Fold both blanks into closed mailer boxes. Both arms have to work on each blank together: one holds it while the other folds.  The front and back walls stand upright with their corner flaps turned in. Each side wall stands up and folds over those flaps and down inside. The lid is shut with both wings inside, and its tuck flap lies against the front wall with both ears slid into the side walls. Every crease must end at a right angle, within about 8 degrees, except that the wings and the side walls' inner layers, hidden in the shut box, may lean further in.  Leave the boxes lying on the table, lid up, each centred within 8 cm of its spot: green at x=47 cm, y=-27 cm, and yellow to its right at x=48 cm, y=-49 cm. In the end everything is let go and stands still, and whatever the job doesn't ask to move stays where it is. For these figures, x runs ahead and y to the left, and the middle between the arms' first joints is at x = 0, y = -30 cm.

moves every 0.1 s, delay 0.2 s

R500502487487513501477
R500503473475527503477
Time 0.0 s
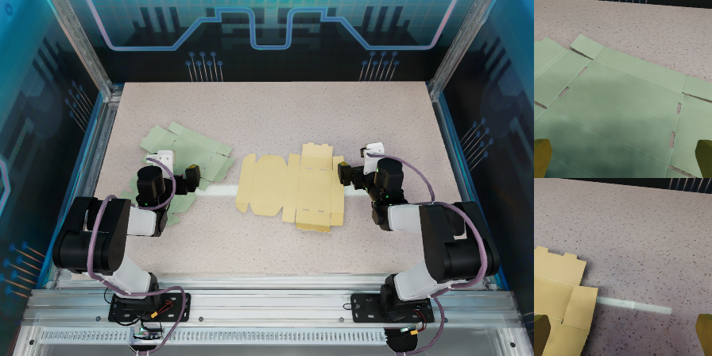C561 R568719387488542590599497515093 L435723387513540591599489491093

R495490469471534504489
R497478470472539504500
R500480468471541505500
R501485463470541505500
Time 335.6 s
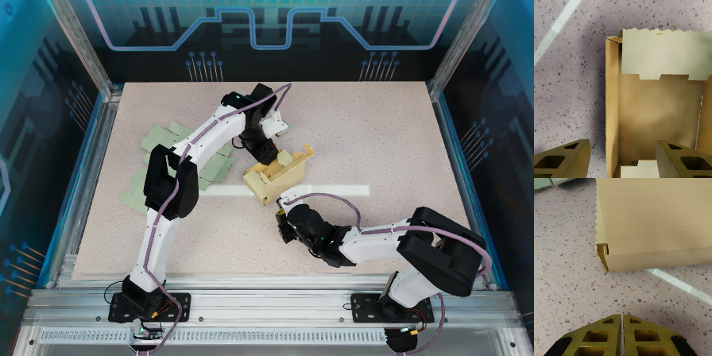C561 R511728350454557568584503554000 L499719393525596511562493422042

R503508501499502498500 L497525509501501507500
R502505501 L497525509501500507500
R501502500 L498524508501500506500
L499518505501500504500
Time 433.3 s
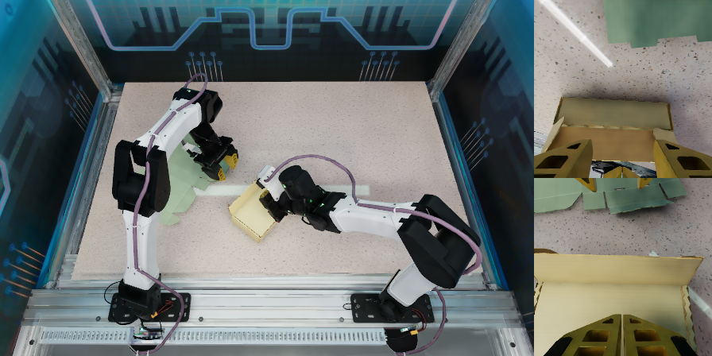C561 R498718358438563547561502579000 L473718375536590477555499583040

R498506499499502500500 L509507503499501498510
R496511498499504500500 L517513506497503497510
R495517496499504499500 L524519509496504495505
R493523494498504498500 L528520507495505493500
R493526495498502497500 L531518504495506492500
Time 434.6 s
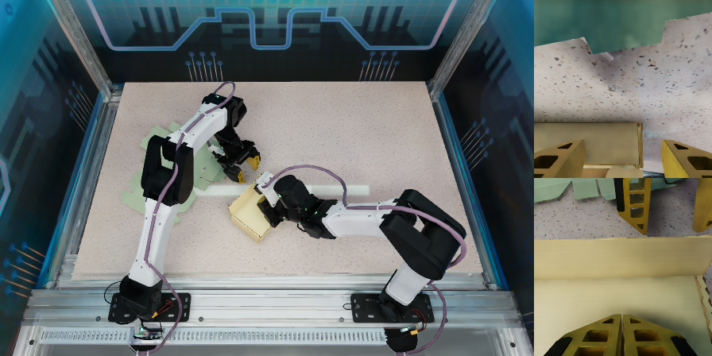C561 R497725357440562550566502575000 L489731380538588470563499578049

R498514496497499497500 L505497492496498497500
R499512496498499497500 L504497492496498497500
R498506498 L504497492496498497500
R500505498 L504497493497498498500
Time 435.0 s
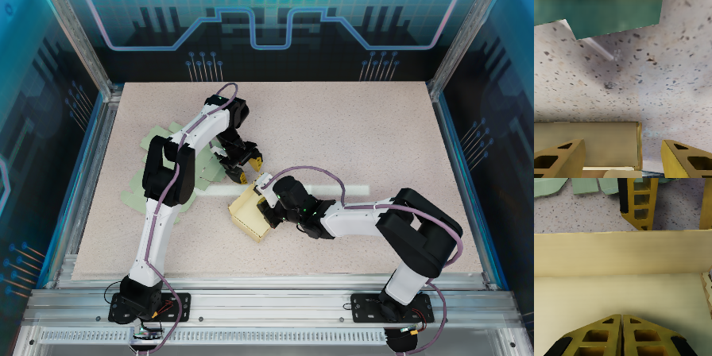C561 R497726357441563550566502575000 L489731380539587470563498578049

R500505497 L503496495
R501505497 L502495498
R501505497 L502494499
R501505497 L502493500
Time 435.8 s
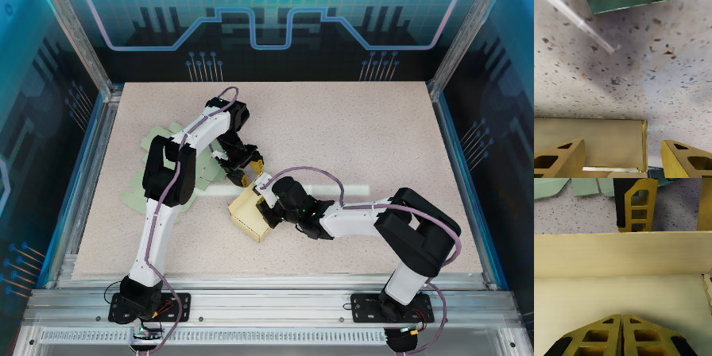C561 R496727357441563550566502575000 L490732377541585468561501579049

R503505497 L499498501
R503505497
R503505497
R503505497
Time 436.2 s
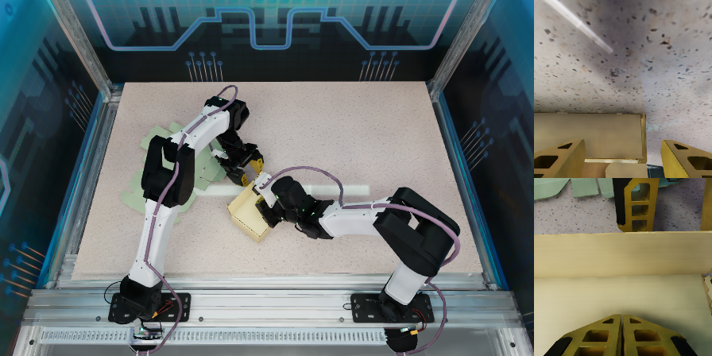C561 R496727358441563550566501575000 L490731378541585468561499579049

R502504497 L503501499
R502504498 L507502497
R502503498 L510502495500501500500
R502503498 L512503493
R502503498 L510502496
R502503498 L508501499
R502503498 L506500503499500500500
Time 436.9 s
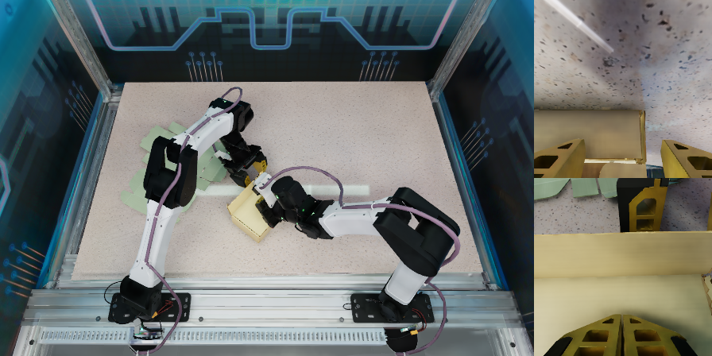C561 R496727358441563550566501575000 L493731376541586468563499578049

R502503498 L505501505
R502503498 L503501507500500500495
R502503498 L499506503497500501495
R502503498 L496510502496500502491
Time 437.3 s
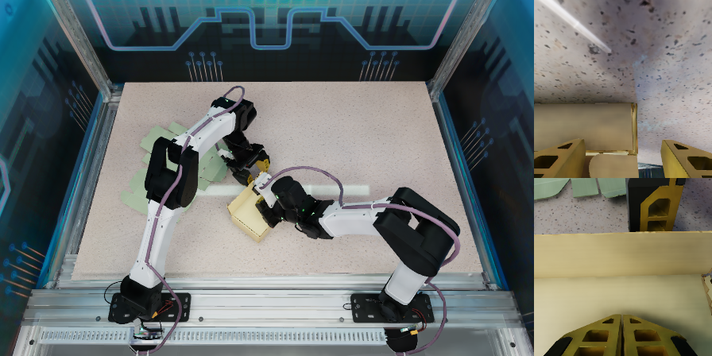C561 R496727358441563550566501575000 L495729377541586470563497578048

R502503498 L495512504496500502494
R501503498 L495514506496500502490
R502503498 L494517505495500502492
R501503498 L494520503494500503490
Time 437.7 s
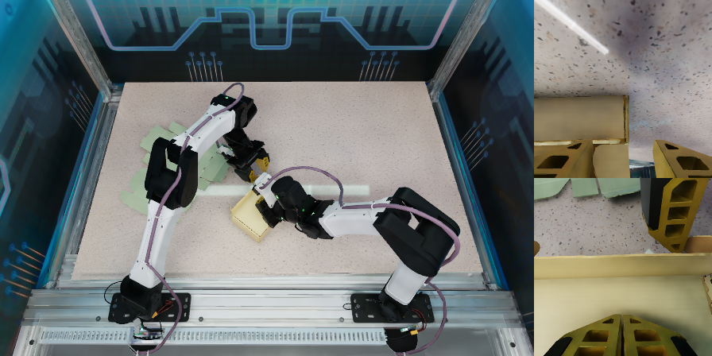C561 R496727358441563550566501575000 L496727379542586472563494578035

R502503498 L494521502493500503490
R502503498 L494521502494500503493
R501503498 L493519501494500502500
R501503498 L493519500494500502500
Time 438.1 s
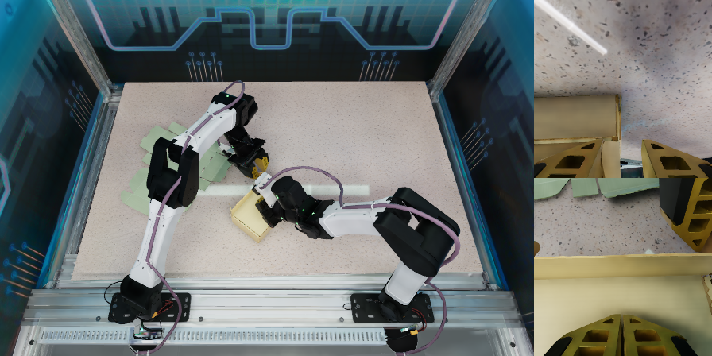C561 R496727358441563550566501575000 L496727380542586472563494578022

R501503498 L493519500494500502500
R502503498 L493519500494501502500
R502503498 L494519500494501502500
R502503498 L494517499495501502500
R501503498 L496511497496500502500
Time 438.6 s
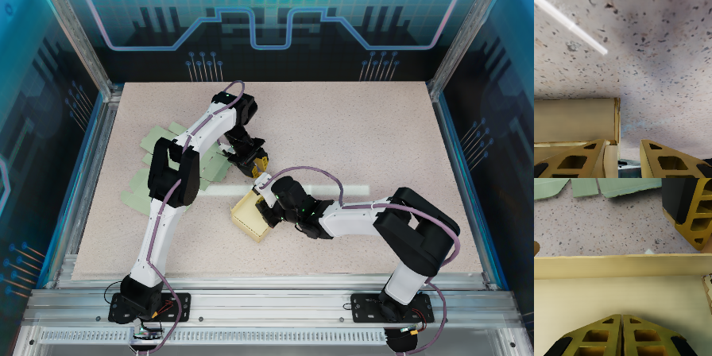C561 R496727358441563550566501575000 L496728381542586471563496578022

R501503498 L499504498
R501503498
R501503498
R502503498
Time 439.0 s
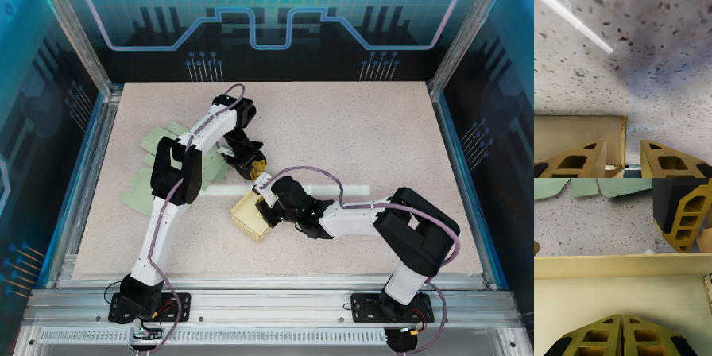C561 R496727358441563550566501575000 L494732380540586467563500578022

R501503498
R502503498
R501503498
R501503498
R502503498
R501503498
R502503498 L500496498501501501500
R502503498 L501492497501502502500
R501503498 L501488497502503503500
R501503498 L501486497503504503500
R501503498 L501491496502503503500
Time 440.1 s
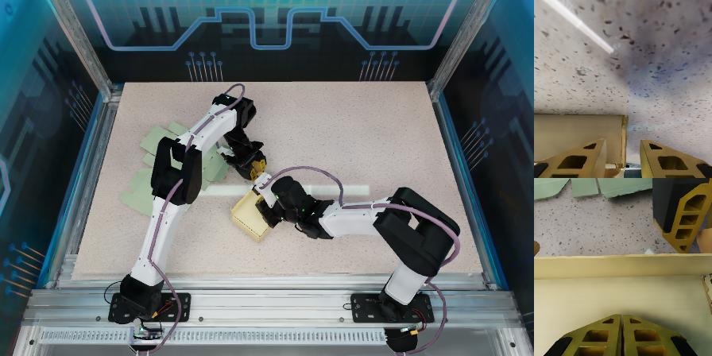C561 R496727358441563550566501575000 L494731380540586467563500578022

R502503498 L500496495501503503500
R502503498 L498498497502502503495
R501503498 L498499498502502503495
R501503498 L498499499502502503490
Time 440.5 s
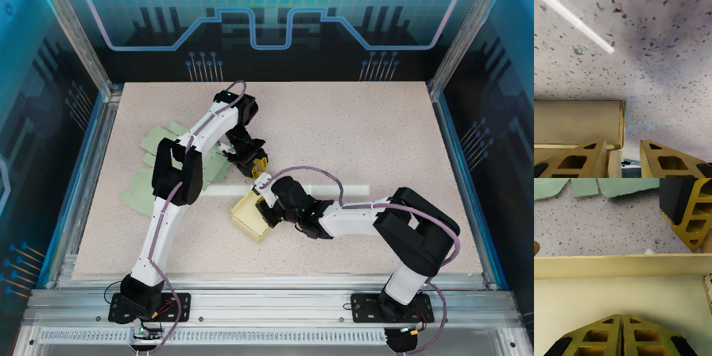C561 R496727358441563550566501575000 L495728380540586467564500577020

R501503498 L498499499502502503491
R502503498 L498499499502502502493
R501503498 L499498499502501501495
R502503498 L499498500501501500495
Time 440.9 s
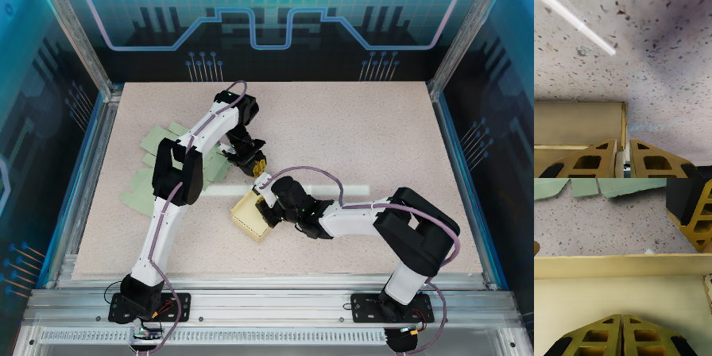C561 R496727358441563550566501575000 L495729380538587468565500576006

R502503498 L499497500
R501503498 L500497500
R501503498 L500497500
R501503498 L499497500
R501503498 L500497500501500500505
R501502498 L500497500
R502503498 L500498500
R502503498 L500498500
R502503498 L500498500
R501503498 L499498500
R502503498 L500498500
R501503498 L500498500
R501503498 L499498500
R502503498 L499498500
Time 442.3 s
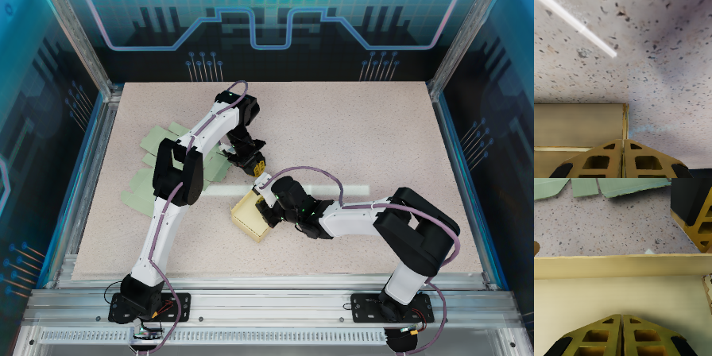C561 R496727358441563550566501575000 L495729380537587468565500576001

R502503498
R502503499
R502503499
R502503499
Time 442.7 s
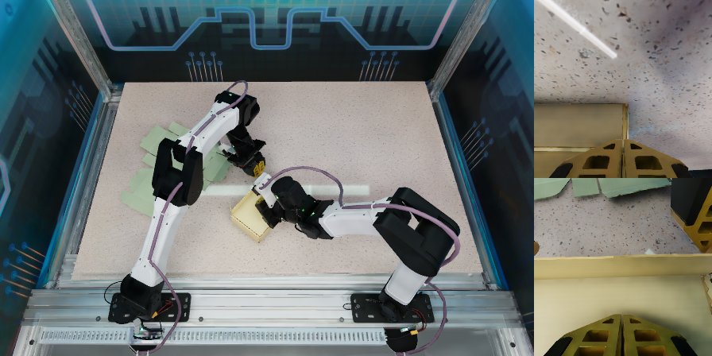C561 R496727358441563550566501575000 L495729379537587468565500576001

R502503499
R502503499
R502503499
R502503499 L500498500500500500525
R502503499 L501498500500500500525
R502503499 L501499500500500500514
R502503499
R502503499 L500503500
R502503499 L500503500
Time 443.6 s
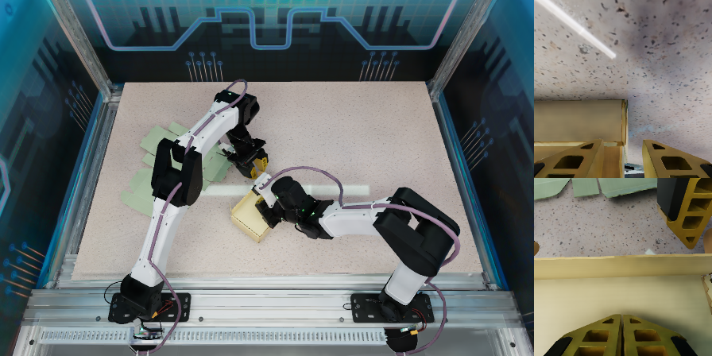C561 R496727358441563550566501575000 L495728380537588469565499576025

R502503499 L500502500
R502503499 L500502500
R502503499 L496499506501500498500
R502503499 L491497512504500496500
R502503499 L486495516508500493500
R502503499 L480493521511498490500
R502503499 L471491507508496493514
R502503499 L467489495506495495514
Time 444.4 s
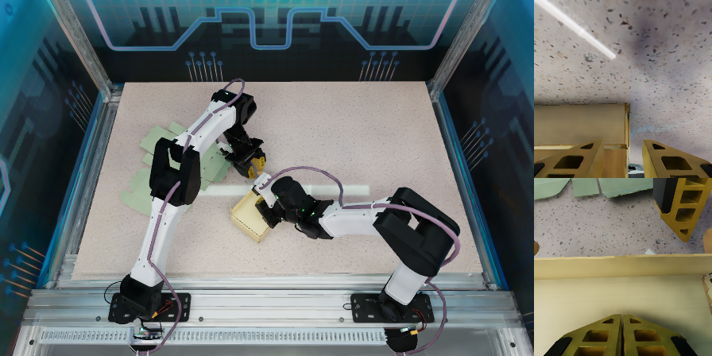C561 R496727358441563550566501575000 L490728381538587470565497576025

R502503499 L468491477502497498520
R502503499 L470494468501500499513
R502503499 L470497464500501500506
R502503499 L469500463500501501500
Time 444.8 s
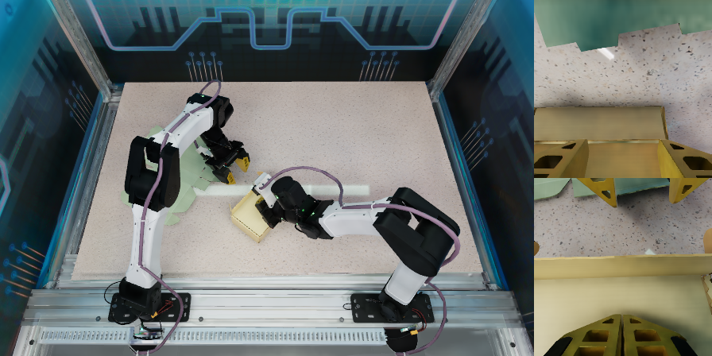C561 R496727358441563550566501575000 L479725374540587472561498579048

R502502499 L473504466
R502503499 L478507468503501501500
R502503499 L487507482504501500500
R502503499 L494506496504501500500
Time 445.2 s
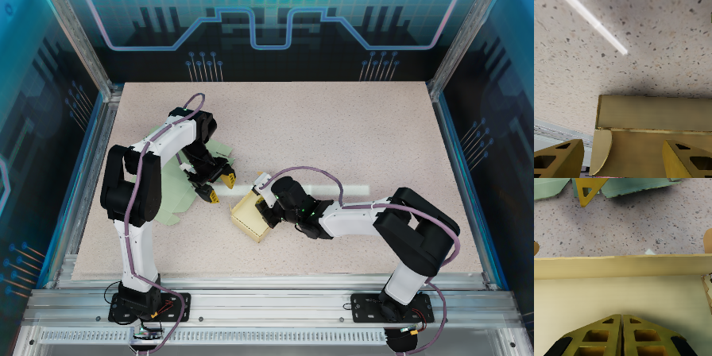C561 R496727358441563550566501575000 L469723357539586467561503579051

R502503499 L497506507505500499500
R502503499 L498507507504500500500
R502503499 L497506506503500500500
R502503499 L497506505
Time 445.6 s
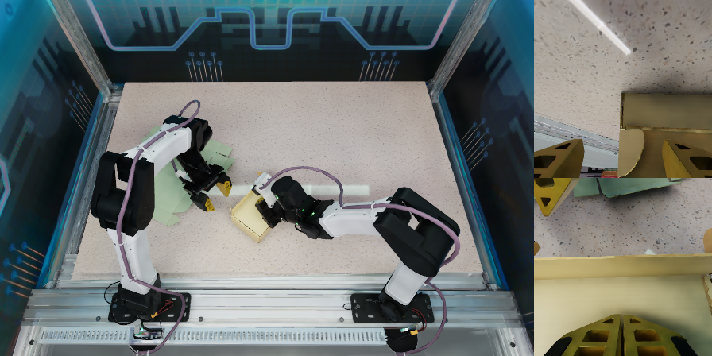C561 R496727358441563550566501575000 L468723355539586468562502579051

R502503499 L497506504
R502503499 L498506503
R502503499 L499504502
R502502499 L500502502
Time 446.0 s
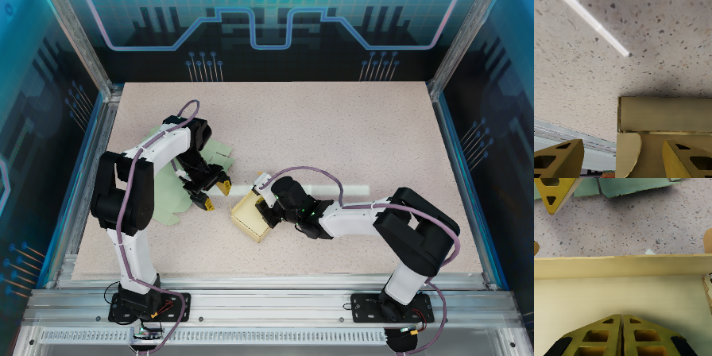C561 R496727358441563550566501575000 L468724356539587469562501579051

R502503499
R502503499
R502503499
R502503499
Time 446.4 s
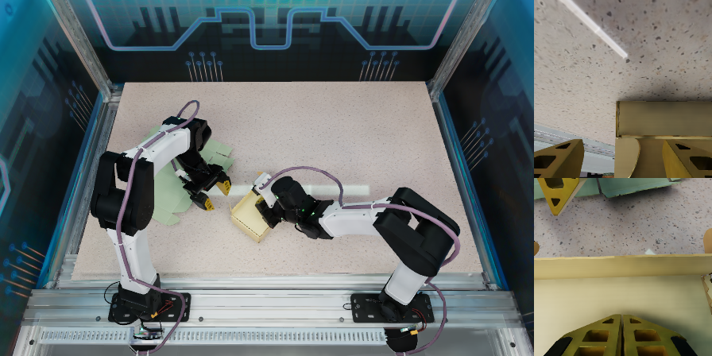C561 R496727358441563550566501575000 L468724356539587470562500579051

R502503499
R502503499 L505503497500499500500
R502502499 L509507494500497500500
R502503499 L514509491500496500500
R502503499 L517506491501496499500
R502503499 L517501492502496499500
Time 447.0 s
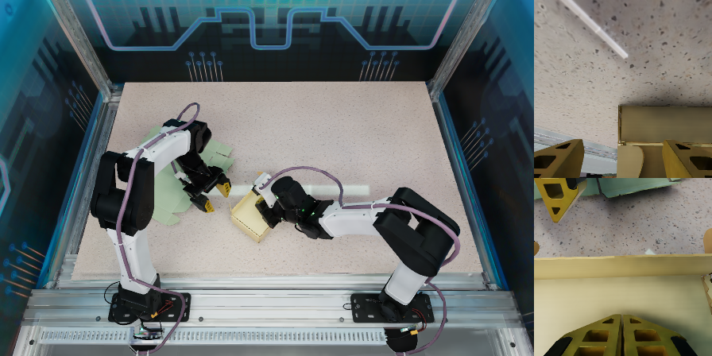C561 R496727358441563550566501575000 L468728354538587469561501579051

R502503499 L513499492502496498500
R502503499 L508497494501495498495
R502503499 L504496496501495498495
R502503499 L504495499501496498490
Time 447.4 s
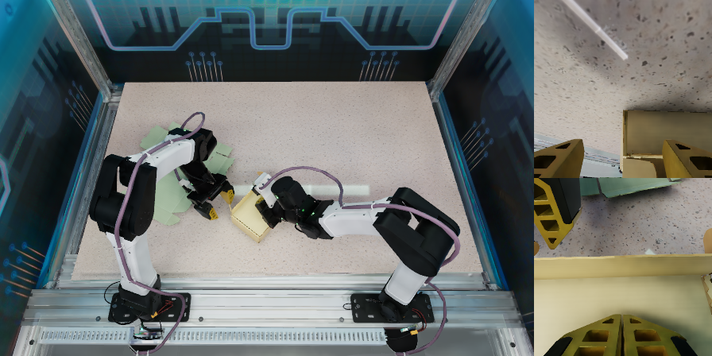C561 R496727358441563550566501575000 L470730351538588471559501581049

R502503499 L503494501501497498490
R502503499 L504495502500497498490
R502503499 L505495501500498498490
R502503499 L507494500500498498490
